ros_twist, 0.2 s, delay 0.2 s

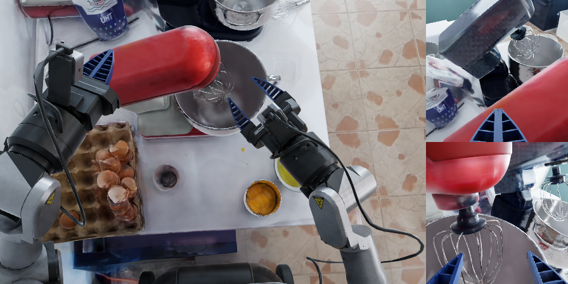R 458 -106 270, 82 53 -21, 57 -78 24, 61. L 493 146 403, 85 -40 -35, -42 -91 1, 0. Camera 188 -21 1005, 22 -1 -98, -7 -100 0

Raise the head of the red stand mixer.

right_twist: {linear: {x: 0.005, y: 0.066, z: -0.001}, angular: {x: -0.08, y: -0.02, z: 0.12}}
right_gripper: {position: 0.052}
left_twist: {linear: {x: 0.004, y: -0.081, z: 0.012}, angular: {x: 0.01, y: 0.05, z: -0.03}}
left_gripper: {position: 0.000}
